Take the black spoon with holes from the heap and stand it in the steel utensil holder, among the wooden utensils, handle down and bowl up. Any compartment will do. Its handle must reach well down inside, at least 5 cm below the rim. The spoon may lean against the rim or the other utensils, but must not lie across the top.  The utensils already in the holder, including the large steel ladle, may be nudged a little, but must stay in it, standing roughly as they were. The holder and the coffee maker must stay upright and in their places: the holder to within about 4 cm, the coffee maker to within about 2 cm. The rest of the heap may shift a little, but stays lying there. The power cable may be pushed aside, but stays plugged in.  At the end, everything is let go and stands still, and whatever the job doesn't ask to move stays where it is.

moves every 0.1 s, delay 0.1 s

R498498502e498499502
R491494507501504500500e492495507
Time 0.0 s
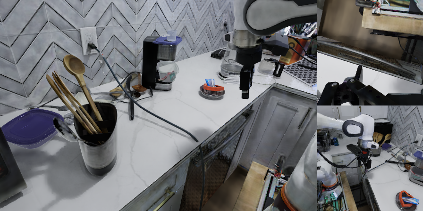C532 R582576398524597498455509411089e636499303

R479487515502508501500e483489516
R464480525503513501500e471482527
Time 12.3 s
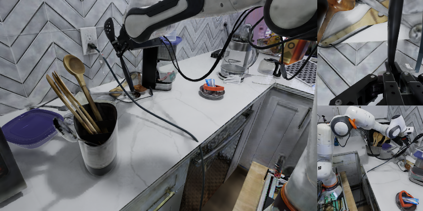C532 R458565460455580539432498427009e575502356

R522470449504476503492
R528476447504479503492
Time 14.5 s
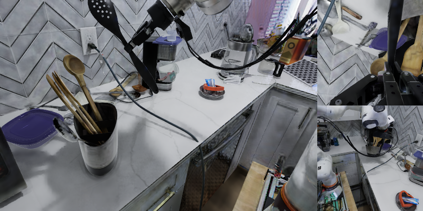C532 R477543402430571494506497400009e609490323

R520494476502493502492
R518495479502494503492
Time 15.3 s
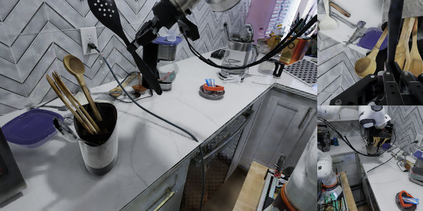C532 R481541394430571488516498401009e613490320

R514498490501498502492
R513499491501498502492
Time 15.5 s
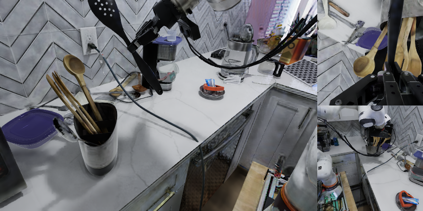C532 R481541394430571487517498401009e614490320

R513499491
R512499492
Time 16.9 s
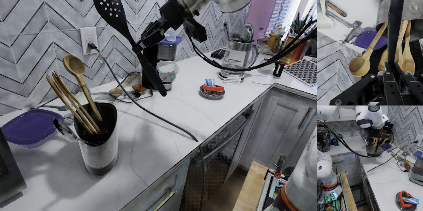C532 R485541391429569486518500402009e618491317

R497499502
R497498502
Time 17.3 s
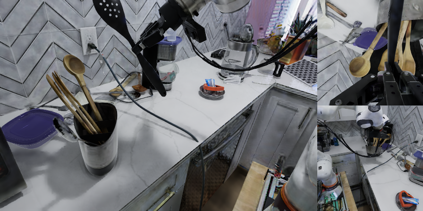C532 R484541391429570486518499402009e617491318

hold
hold
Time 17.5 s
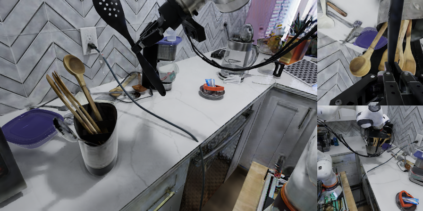C532 R484541392429569486518500402009e617491318

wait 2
R494494487500500505492
R488489474500500511492
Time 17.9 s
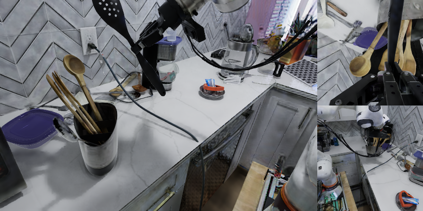C532 R484541391429569486519499402009e617491318

R486486467501500514492
R488486460502500516492
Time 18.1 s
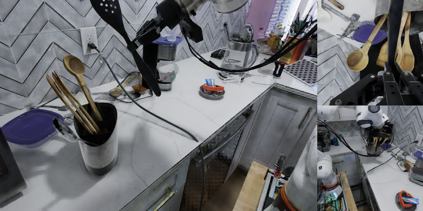C532 R480538388425565485519499402009e618491318

R491487457502500516492
R494488458502501516492
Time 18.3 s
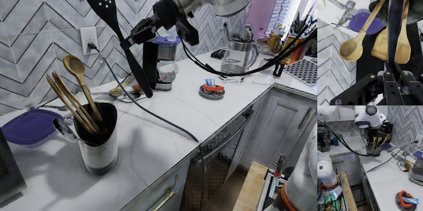C532 R476536383420558484520501402009e620491317

R494488458502501516492
R494488459503501516492
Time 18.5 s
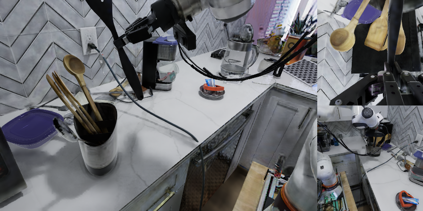C532 R473533376415551484521502402009e623492317

R495489461503501515492
R492494461503501514492
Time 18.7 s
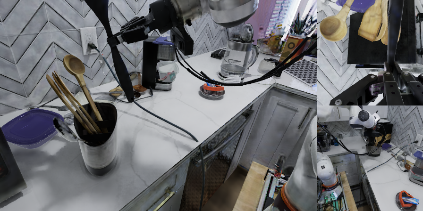C532 R471530370411543483520504402009e625492316

R489497461502501513492
R488500465502501510492
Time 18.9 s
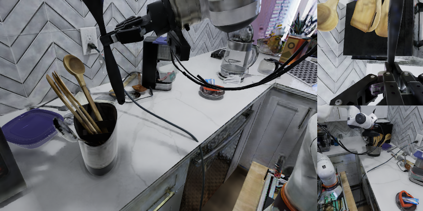C532 R468528364408536483520506402009e627493317

R484506467502501508492
R480511469503501506492
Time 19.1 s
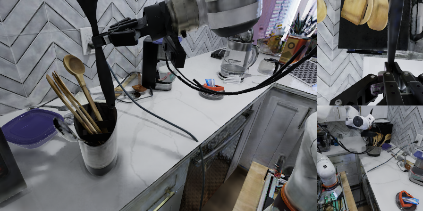C532 R465527358406530483520507402009e627493318

R479514474503501504492
R479524480503502503492
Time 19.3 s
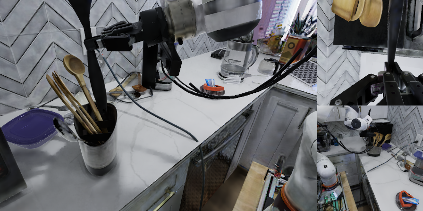C532 R463528352405526482520508402009e626492318

R479532486503502502492
R485542494502502501492
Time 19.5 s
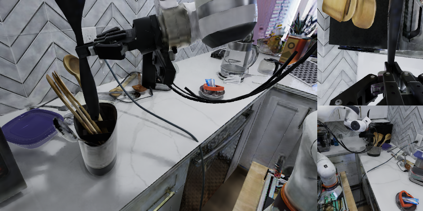C532 R460531348405524482520509402009e623492319

R490548501503502500492
R495542506503502499492
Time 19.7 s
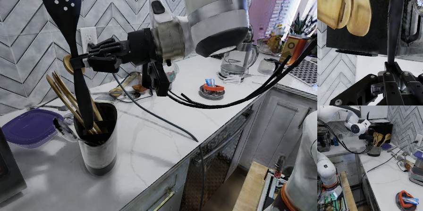C532 R457537346404523483520509402009e620491319

R499543508
R502544507
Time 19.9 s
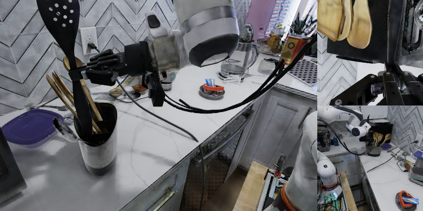C532 R455544346404524484519509402009e616490320

R503538505
R504540504502500498492
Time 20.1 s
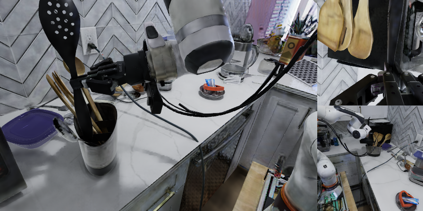C532 R455549347404524484518510402009e614490321

R503540503502500498492
R503530502
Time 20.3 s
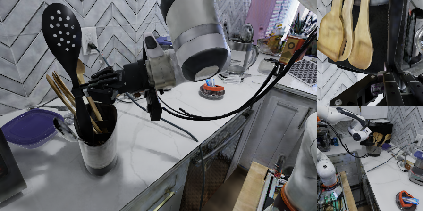C532 R455555347404525484518510402009e611490321

R503530502502500498492
R503528502502500497492
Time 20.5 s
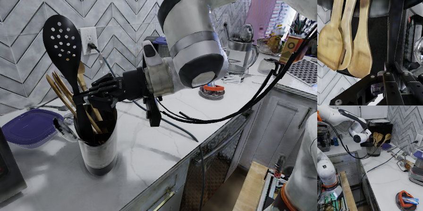C532 R454559347405526484518510402009e609490322

R504527502502500497492
R504521501
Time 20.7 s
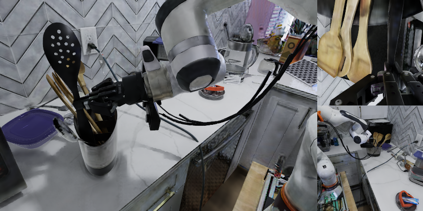C532 R454563347405527485519510402009e607490322

R504519502
R504517502502500499492
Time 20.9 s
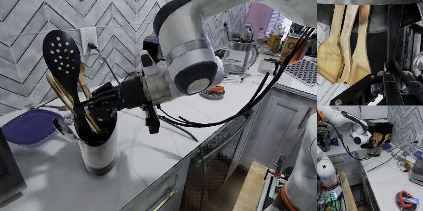C532 R454566347405528485519510402009e606490323

R505516502
R505516502
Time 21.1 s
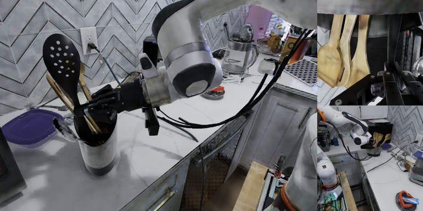C532 R454568347405529485519510402009e604490323

R505515501502500498492
R505514501
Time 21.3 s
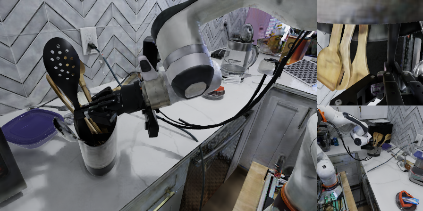C532 R453569347405529485519510402009e603490324

R505514501
R505511502
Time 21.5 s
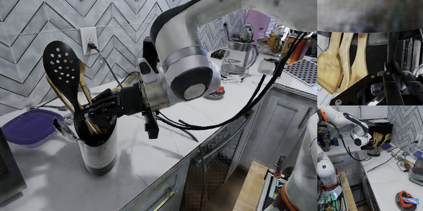C532 R453571347406530485519510402009e603490324

R505509502
R505506502
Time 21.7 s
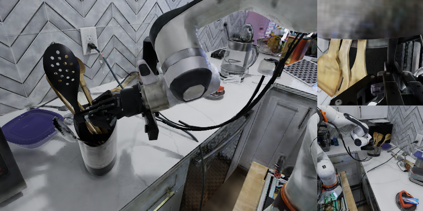C532 R453572347406530485519510402009e602490324

R505504502
R505504502
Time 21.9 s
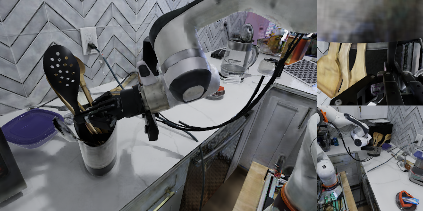C532 R453573347406530485519510402009e602490324

R505503502
R505503502
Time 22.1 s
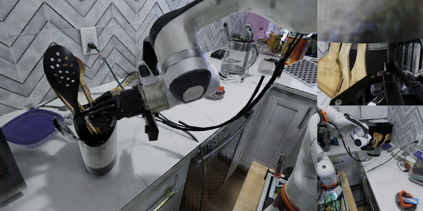C532 R453573347406531485519511402009e602490324

R505502501
R504501500
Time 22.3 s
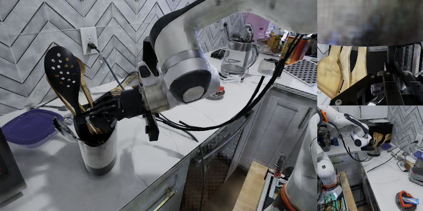C532 R454573348406531485519511402009e602490324

R503499499
R502498499
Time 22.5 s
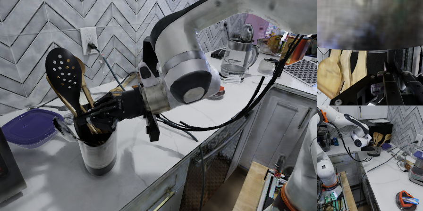C532 R454574348406531485519511402009e602490324

R502498499
R502498499
R502498500
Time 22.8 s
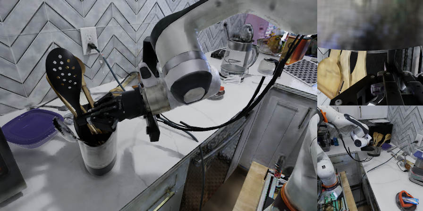C532 R454574348406531485519511402009e602490324

R501498500
hold
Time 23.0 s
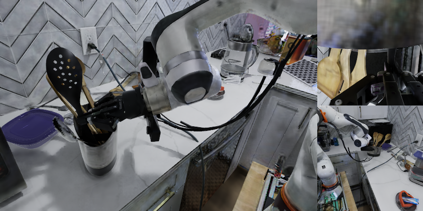C532 R455574348406531485519511402009e602490324

hold
hold
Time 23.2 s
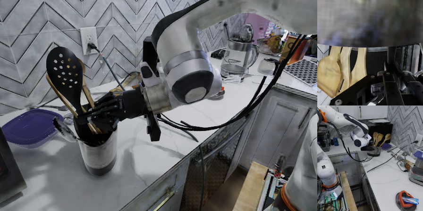C532 R455573348406531485519512402009e603490323

hold
hold
R500501500500500500525
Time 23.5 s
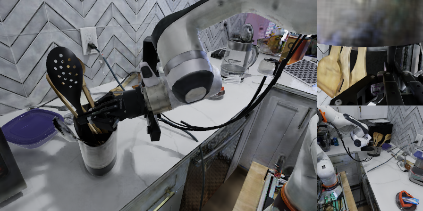C532 R455573348406531485519512402009e603490323

R500501500500500500525
R500500500500500500524
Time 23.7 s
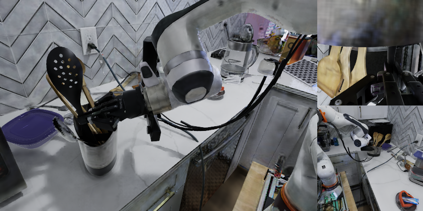C532 R455573348406530485519512402014e603490323

R500501500500500500514
R500501500500500499505
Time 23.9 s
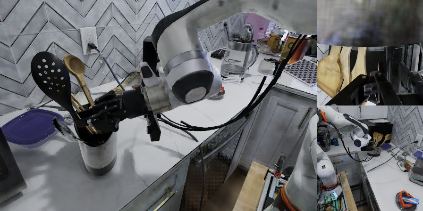C532 R455573348406530485519512402034e603490323

hold
hold
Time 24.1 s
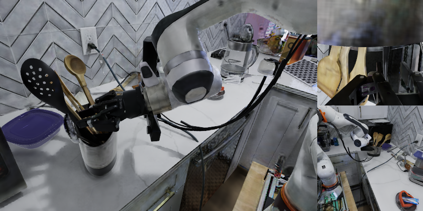C532 R455573348406530485519512402034e603490323

hold
hold
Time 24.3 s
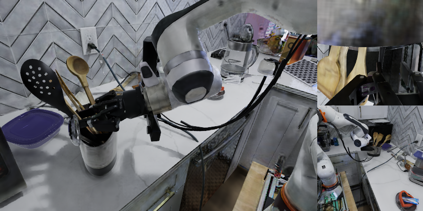C532 R455573348406530485519512402034e603490323

hold
hold
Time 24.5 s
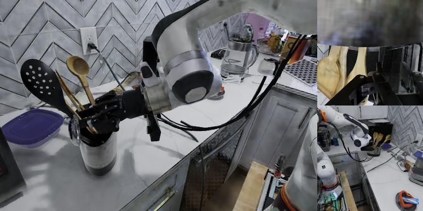C532 R455573348406530485519512402034e603490323

hold
R510495502
R521490504
R530480505500500500508
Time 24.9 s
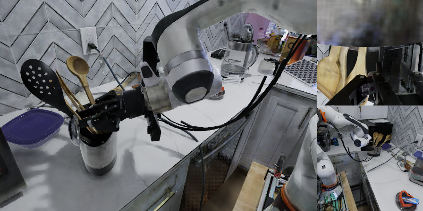C532 R455573348406531485519511402034e603490323

R537471506500500500508
R541459505500500501519
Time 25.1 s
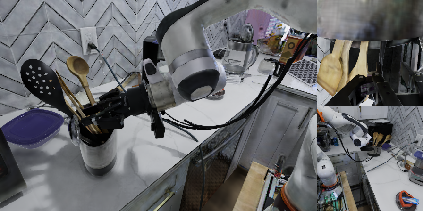C532 R458571349406531485519511402039e607490321

R542450503500500501512
R542445500500500501523
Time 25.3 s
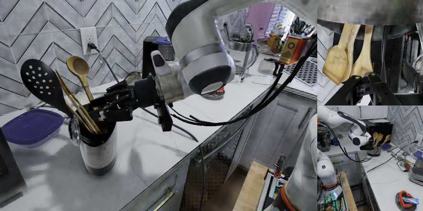C532 R463565351406531486519512402049e614490319

R541443499499499501513
R531460497499499500512
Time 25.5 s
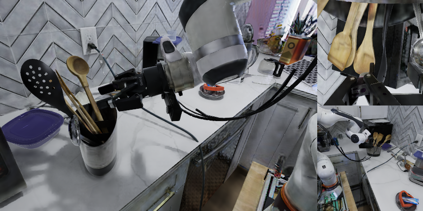C532 R468557352406531486519512403059e622492316

R521479497
R512495496
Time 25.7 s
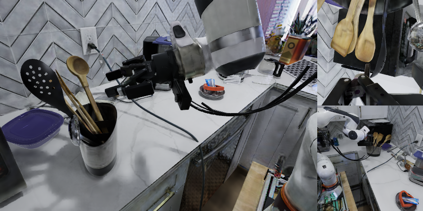C532 R472549352406530486518512403067e629494313

R506505497
R502506498
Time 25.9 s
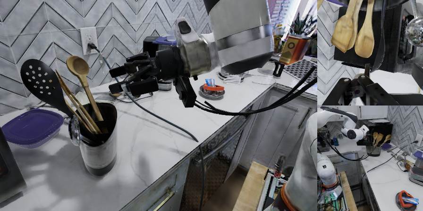C532 R474548351406530486518512402067e632495312

R501504498
R500502498
